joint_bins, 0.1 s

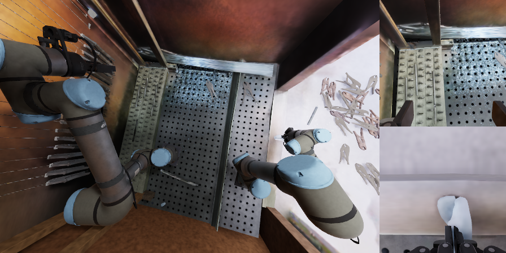R joints 44 -81 136 -144 -88 38, 370 -499 140, -1 1 -100, -99 -10 1, 5. L joints 109 -107 79 -88 -97 15, 378 549 713, 48 1 -88, 2 -100 0, 88. Camera 187 60 1160, 8 15 -99, 26 -96 -13

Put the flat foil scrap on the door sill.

126 133 131 120 128 126 0 128 128 128 128 128 128 255
